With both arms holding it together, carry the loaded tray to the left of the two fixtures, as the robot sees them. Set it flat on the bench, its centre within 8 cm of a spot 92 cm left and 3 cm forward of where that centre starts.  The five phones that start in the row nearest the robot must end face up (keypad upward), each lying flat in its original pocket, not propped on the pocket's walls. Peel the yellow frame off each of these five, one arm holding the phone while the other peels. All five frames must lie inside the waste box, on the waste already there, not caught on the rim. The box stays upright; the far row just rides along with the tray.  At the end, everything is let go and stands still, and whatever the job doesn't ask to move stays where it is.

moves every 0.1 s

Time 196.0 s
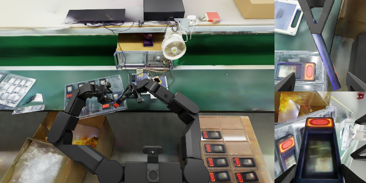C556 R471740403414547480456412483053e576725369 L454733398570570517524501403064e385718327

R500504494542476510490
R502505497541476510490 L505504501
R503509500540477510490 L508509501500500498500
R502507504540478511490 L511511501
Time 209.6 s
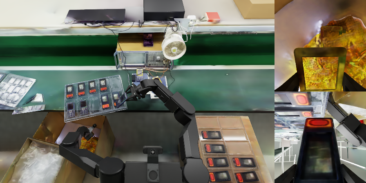C556 R472742402415548479524500403053e571729370 L382865380494598516571515432053e390756328

L504537493
L501545487496500503500e522536509
L509536488496501501500e518530506
L511528494
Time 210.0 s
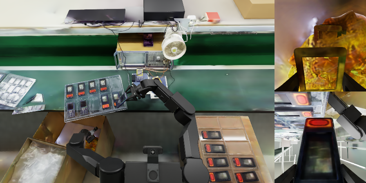C556 R472742402415548479524500403053e571729370 L381877377492599514571515431053e395764331

L505523497
L505523497
L509524491497501501500
L508521490497501501500
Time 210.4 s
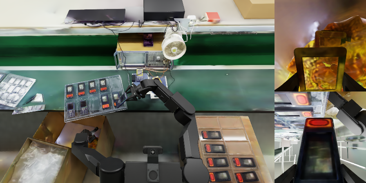C556 R472742402415548479524500403053e571729370 L382882379492598515572517433053e401770334

L506518492
L506517491
L506517491497502500500
L508517489497502500500
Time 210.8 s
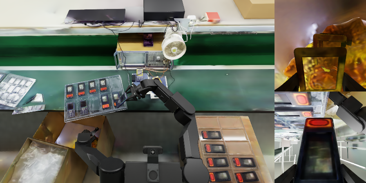C556 R472742402415548479524500403053e571729370 L382885379492598515572516433053e405773336

L506517490
L507514490
L506511490497502500500
L507509491498502500500
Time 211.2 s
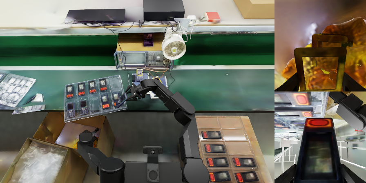C556 R472742402415548479524500403053e571729370 L382887379491598515573517433053e407775336

L507509491
L509509491498502499500
L511510491497503498500
L507507493498502499500
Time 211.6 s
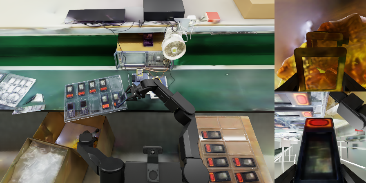C556 R472742402415548479524500403053e571729370 L382888377492599514572515432053e407776336

L505504499
L502502499
L502501499
L501501499
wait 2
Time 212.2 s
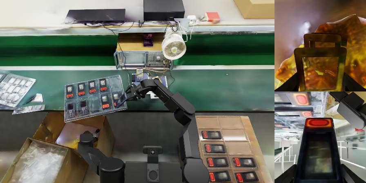C556 R472742402415548479524500403053e571729370 L383889377492599514571516432053e408776336

L501501500500500500516
L501500500500500500516
L501500500500500500510
hold
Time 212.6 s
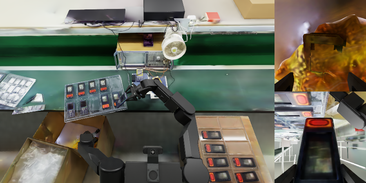C556 R472742402415548479524500403053e571729370 L383889377492599514571516432067e408776336

hold
hold
L498477501501501498500
L494454503502502495500
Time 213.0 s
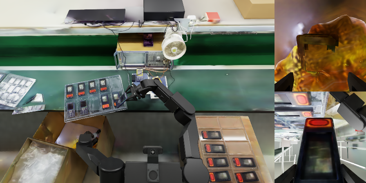C556 R472742402415548479524500403053e571729370 L385887374494599511569512429067e403773334

L490435505505502492500
L487428517508501494500
L507434511507503491500
L516439503506504490500
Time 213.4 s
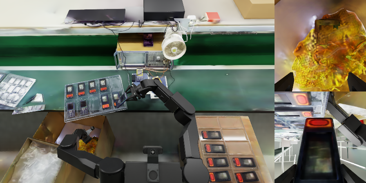C556 R472742402415548479524500403053e571729370 L381863374502599516569510428067e385753322

L522440497506505489500
L517437494507503490500e475461458
L517438491507503491500e479463456
L522442487507503490500
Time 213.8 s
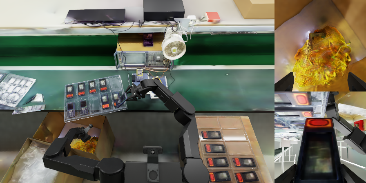C556 R472742402415548479524500403053e571729370 L388840370517596524567507426067e376738308

L525449478505505491500
L525448478505504491500
L526447479505504491500
L525446481506504492500
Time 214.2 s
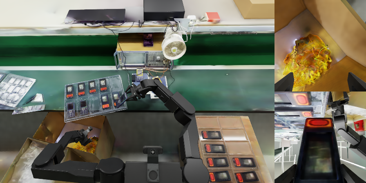C556 R472742402415548479524500403053e571729370 L397823359530592525563501422067e373725294

L526446482507504491500
L525444483507504491500
L525443485507504491500
L525443487508504491500
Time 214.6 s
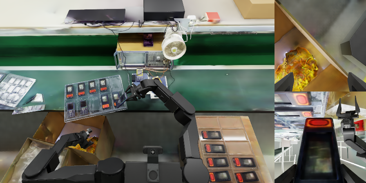C556 R472742402415548479524500403053e571729370 L408803350544585528559497419067e373714281

L527443494509504489500
L529444498509505489500
L529445508510506488500
L530446515511506486500e502494494
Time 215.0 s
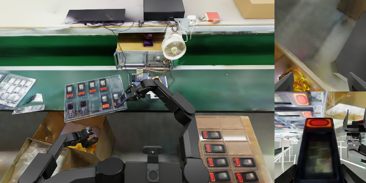C556 R472742402415548479524500403053e571729370 L421782349562572532551494414067e374709274

L527451526511506486500e499504506
L528460528509507486500
L523471534508505487500
L515476536508503489500
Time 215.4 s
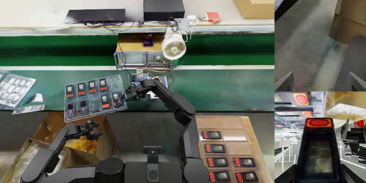C556 R472742402415548479524500403053e571729370 L433769357578555531541492409067e373713279

L510475537508502490500
L504481526506501494500
L504484528506501494500
L507481532506501492500
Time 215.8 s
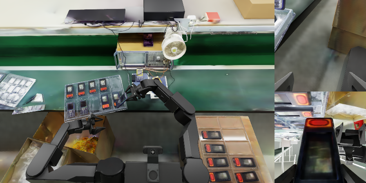C556 R472742402415548479524500403053e571729370 L438764366585544530536492407067e372720286

L511477541508501490500
L506483527506501494500
L503483528506500493500
L506479532506501491500
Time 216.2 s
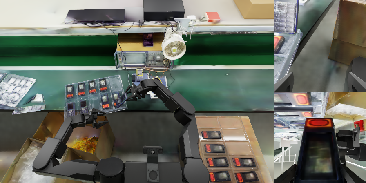C556 R472742402415548479524500403053e571729370 L443760376590533528532494405067e373727296

L511477541507502489500
L507483528506501493500
L503484529505499494500
L506480532506501492500
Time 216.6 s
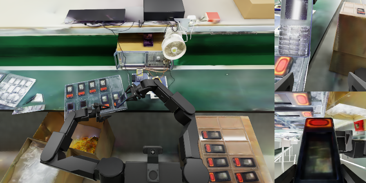C556 R472742402415548479524500403053e571729370 L448756385594522525527495404067e375734307

L513476540507502490500
L508483528505500493500
L508486522504498495500e508513517
L510489520504498497500e508513516
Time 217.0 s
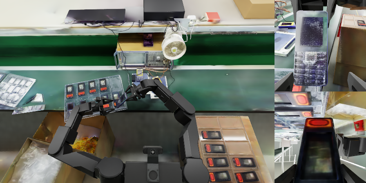C556 R472742402415548479524500403053e571729370 L454750394596512524524499403067e379739316

L517492520503500496500
L513498513
L506498510
L506499509
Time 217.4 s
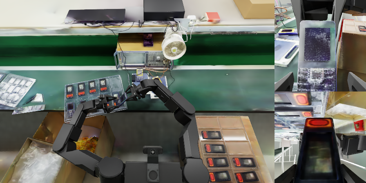C556 R472742402415548479524500403053e571729370 L460750398597509524524498403067e382743321

L509499507
L511498505
L509497503
L509497502
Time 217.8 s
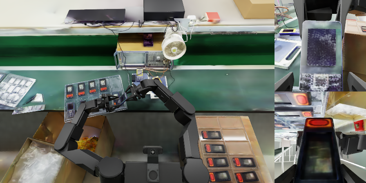C556 R472742402415548479524500403053e571729370 L463750400597509524525498403067e383744323

L509497502
L509497502
L507497502
L505497501
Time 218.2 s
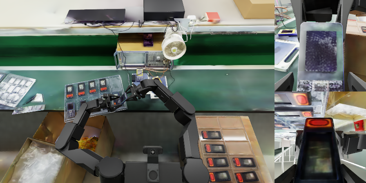C556 R472742402415548479524500403053e571729370 L465750400597508524524498403067e384744324

L503496501
L502496501
L501496501
L501496501
L501496501
L501496501
L501497501
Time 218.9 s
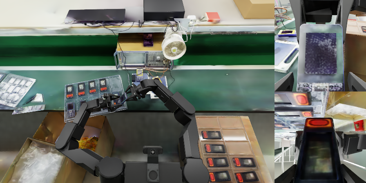C556 R472742402415548479524500403053e571729370 L465750400597509524524499403067e384744325

L501498501
hold
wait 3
L500500500500500499475
L500500500500500499475
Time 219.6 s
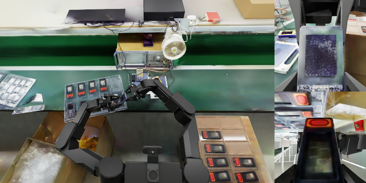C556 R472742402415548479524500403053e571729370 L466749400597509524524499403055e384744325

L499501500500500500487
L499502500500500500490
L499501501500500500490
L499502501500500500490
R500500500500500500518
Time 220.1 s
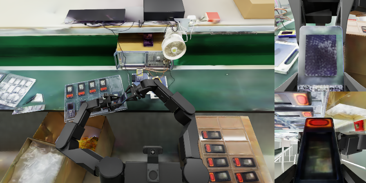C556 R472742402415548479524500403055e571728370 L466749400597509524524500403053e384744325

R500500500500500500518
R500500500500500500513
hold
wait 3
L486492498498497501490
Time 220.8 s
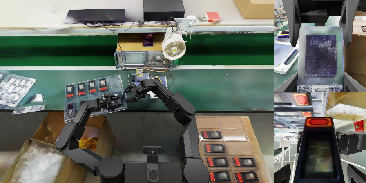C556 R472742402415548479524500403069e571728370 L466749400597509523524499403053e384744324

L474485496496494502490
L472485495498493503490
L478492495496490505490
L486501496492488505490
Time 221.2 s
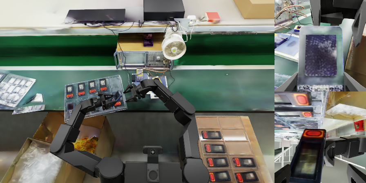C556 R472742402415548479524500403069e571728370 L455746403592515538539493408053e380739318

L488505492492488506490
L486504493492487506490
R500500500481510495500 L487505492491487506490
R500500500462521490500 L488505492491487506490
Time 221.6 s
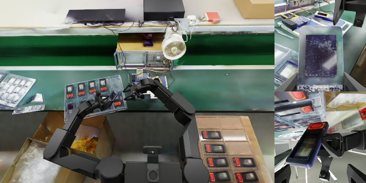C556 R470740404413545480511476403069e572728370 L447749404579528555560485421053e376734309

R505509493460520485500 L488504492491487506490
R508504493459521487500 L489502493491487506490
R506503494460521488500 L489501493492487506490
R505500493460520488500 L489502493492488505490
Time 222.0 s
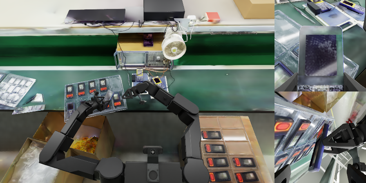C556 R471743403414547478472423443069e576727369 L440752405561543566578481440053e375730304

R504498496460522488500 L489503493491487505490
R504495499460523489500 L488503495492486506490
R503494498460522490500 L490502494492488506490
R500494499459523490500 L488502495492487506490
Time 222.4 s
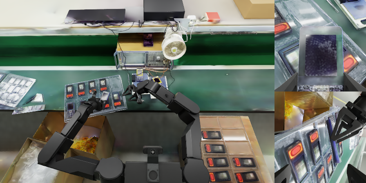C556 R473743402415548479448416514069e576725369 L432754405541557571591481463053e374729303

R496494499458523490500 L487502497492486506490
R496494502458523490500 L490503497492487506490
R498496505457524491500 L491503498493488506490e503505511
R498501506455526493500 L495504499492489505490e504507515
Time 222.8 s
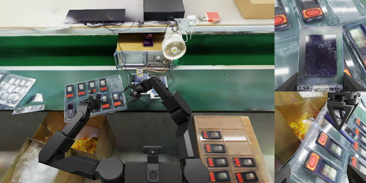C556 R471738400415548479454449573069e568730370 L422757405518570569598486489054e375728306

R499507508452527493500e508486500 L494502500493488504490
R508518510448529481500e521469499 L492503500492487505490
R517522514464521480500e521474499 L491502501492487506490
R518520507482510486500e515486499 L491503503492487506490
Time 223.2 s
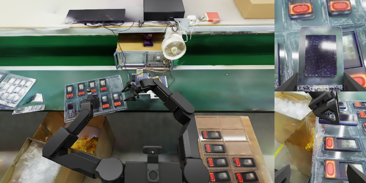C556 R470739402413545479475499597069e570726370 L417758405497579561599494512054e377729312

R509514501499502494500 L494510502494492503490
R502503498 L497513503498496502490
R503502500 L496515500498497502490
R504502502 L498514500498498501490
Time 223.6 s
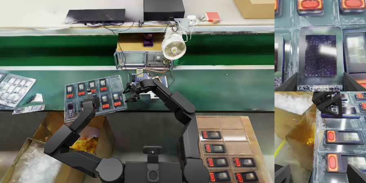C556 R470741402415547478476500597069e571726370 L415761405492581558598497518054e378729316

R504502502 L499515499
R504501502 L498515499498499501490
R504501502 L498514498497498501490
R502501501 L498514499497498502490
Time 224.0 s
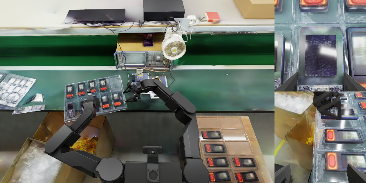C556 R471742402415548479476500597069e571726370 L414764406490581558598498521054e379730316

L500513500
L500511499
L499508498
L500506499
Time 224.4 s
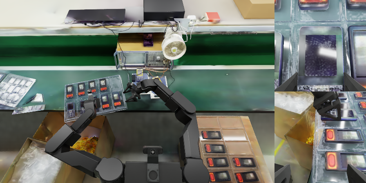C556 R471742402415548479476500597069e571726370 L414766406489582557598499521054e379730317

L499506499
L500506499
L500505499
L500502499
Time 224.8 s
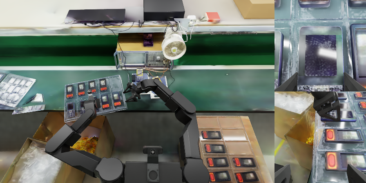C556 R471742402415548479476500597069e571726370 L414767405488582556598499521054e379731317

hold
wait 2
L500505500
L500508501
L501510500
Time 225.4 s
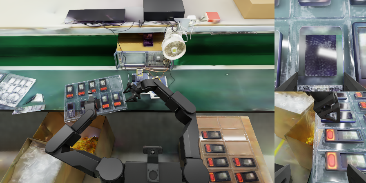C556 R471742402415548479476500597069e571726370 L414769405488582556598500521054e379731317

L501508501
L500508500
L499509500
L499508500
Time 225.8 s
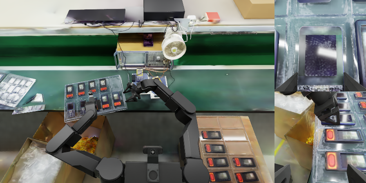C556 R471742402415548479476500597069e571726370 L414772406487582556598500521054e379732317

L500504500
hold
hold
hold
hold
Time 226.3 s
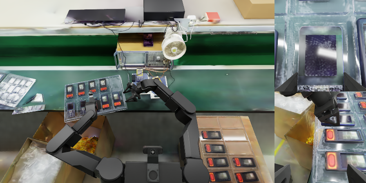C556 R471742402415548479476500597069e571726370 L414773406487582556598500521054e379733317

L500500500500499499514
L500499501500499499506
hold
hold
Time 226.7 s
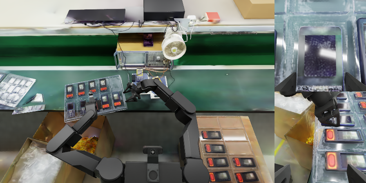C556 R471742402415548479476500597069e571726370 L414773406488582556598500522060e379733318

hold
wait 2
L504481502501500500505
L509463504501500500505
L522465514506501502500
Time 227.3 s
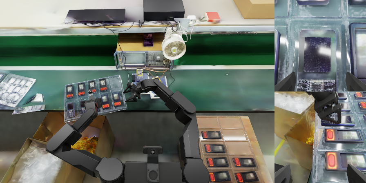C556 R471742402415548479476500597069e571726370 L416765407487582556597499524063e380731320

L529484516507502502500
L533505510502504502500
L524503506502502502500
L517504504502502501500
